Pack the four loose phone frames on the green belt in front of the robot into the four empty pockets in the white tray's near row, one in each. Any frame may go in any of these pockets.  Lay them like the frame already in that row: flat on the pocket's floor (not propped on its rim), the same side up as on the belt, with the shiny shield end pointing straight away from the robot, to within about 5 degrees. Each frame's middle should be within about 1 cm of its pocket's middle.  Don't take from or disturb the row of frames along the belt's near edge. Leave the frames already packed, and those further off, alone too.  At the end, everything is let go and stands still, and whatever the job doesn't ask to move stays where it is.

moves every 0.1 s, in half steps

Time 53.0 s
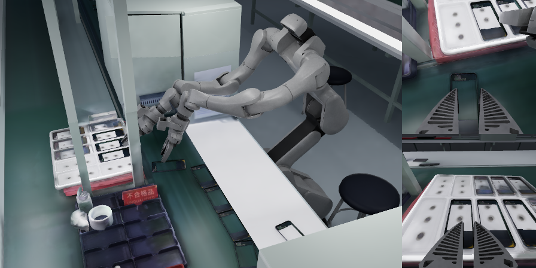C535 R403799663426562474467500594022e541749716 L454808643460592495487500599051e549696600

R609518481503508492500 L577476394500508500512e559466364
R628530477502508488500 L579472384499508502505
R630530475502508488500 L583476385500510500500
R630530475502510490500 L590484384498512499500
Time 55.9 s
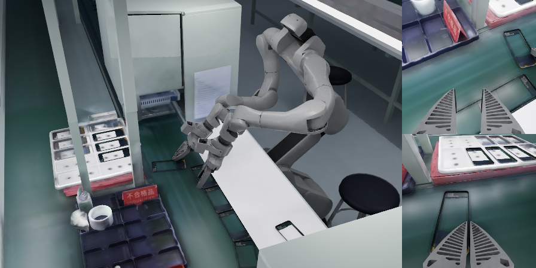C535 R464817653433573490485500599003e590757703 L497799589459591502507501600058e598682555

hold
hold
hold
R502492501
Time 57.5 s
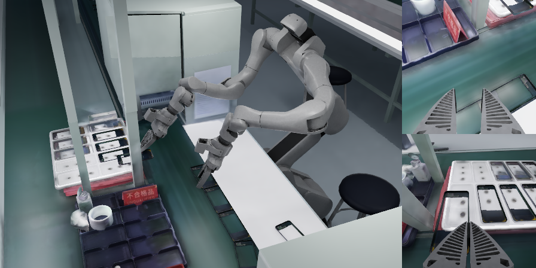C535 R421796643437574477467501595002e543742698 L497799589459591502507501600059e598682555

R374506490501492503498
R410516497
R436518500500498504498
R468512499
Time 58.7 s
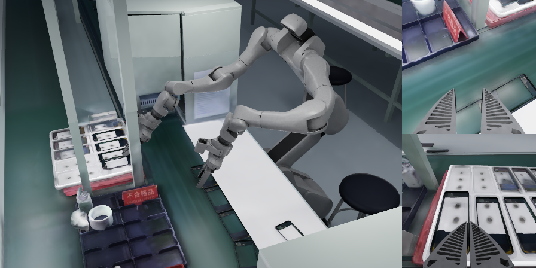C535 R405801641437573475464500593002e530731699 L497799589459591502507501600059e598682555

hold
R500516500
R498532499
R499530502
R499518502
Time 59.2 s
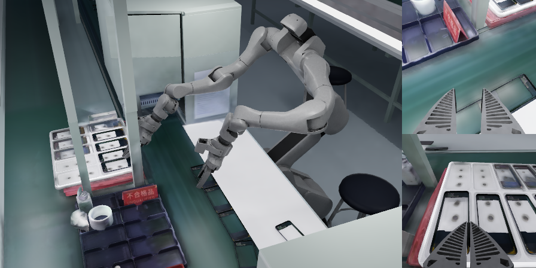C535 R404805641436573475464500593002e530731699 L497799589459591502507501600059e598682555

R500510500
R500508500
R501504498500500500514
R501502498500500500506
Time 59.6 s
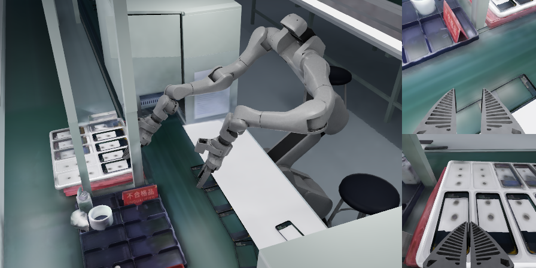C535 R404806641436573475464500593007e530731699 L497799589459591502507501600059e598682555

hold
hold
hold
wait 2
R501494498
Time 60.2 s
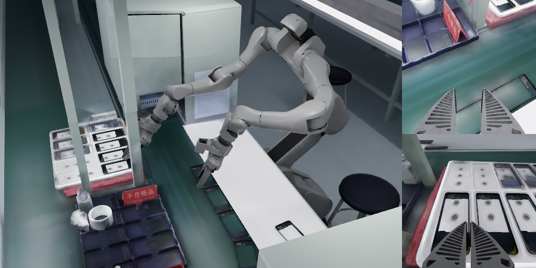C535 R404806641436573475464500593006e530731699 L497799589459591502507501600059e598682555

R500488500
R503476503
R506466507
R524464522497502503540
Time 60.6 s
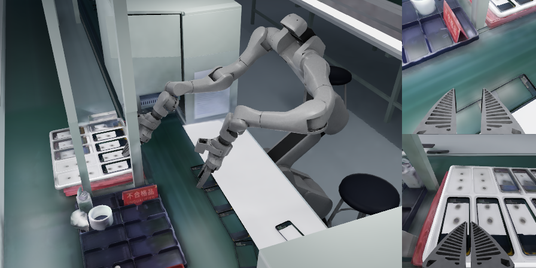C535 R405799641435572475464500593015e532734700 L497799589459591502507501600059e598682555

R540462536495502507540
R567474556496502511537
R583480571494502515518
R586492574494500515509
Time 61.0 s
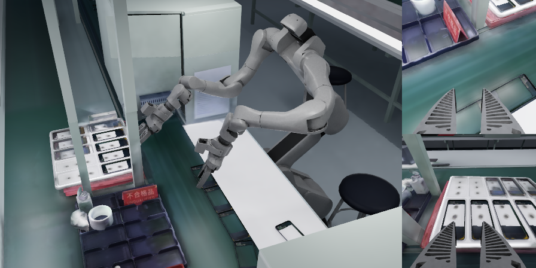C535 R416789650428563472465500593058e545749710 L497799589459591502507501600059e598682555

R581496570495500513500
R557502553497502509500
R539506538
R518504521
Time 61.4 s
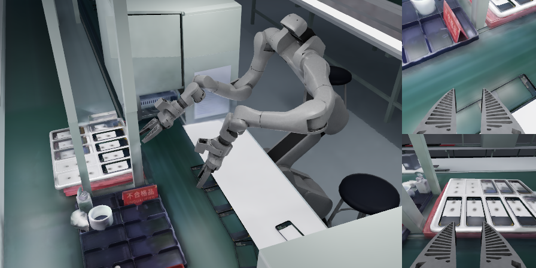C535 R426787658424558471465501594058e557758720 L497799589459591502507501600059e598682555

R507506511e503506520
R502506507e498504516
R497502508
R499500504
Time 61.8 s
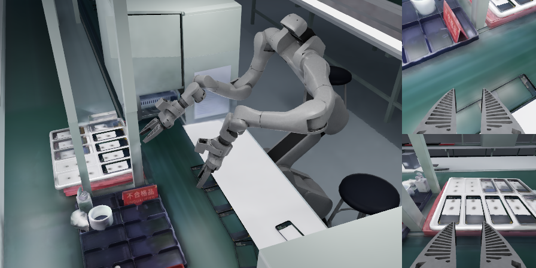C535 R426788659424558471465501594058e557759721 L497799589459591502507501600059e598682555

hold
hold
hold
hold
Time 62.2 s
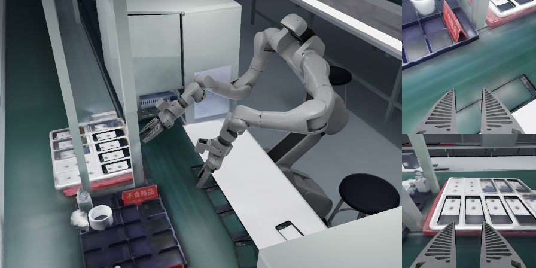C535 R426788660424558471465500594058e557759721 L497799589459591502507501600059e598682555

hold
hold
hold
hold
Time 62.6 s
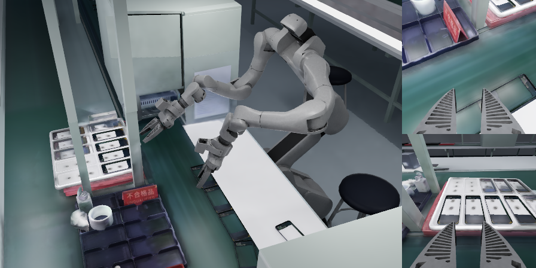C535 R426788660424558471465500594058e557759721 L497799589459591502507501600059e598682555

hold
hold
hold
hold
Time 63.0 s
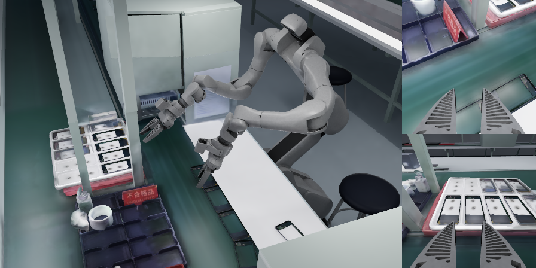C535 R426788660424558471465500594058e557759721 L497799589459591502507501600059e598682555

done
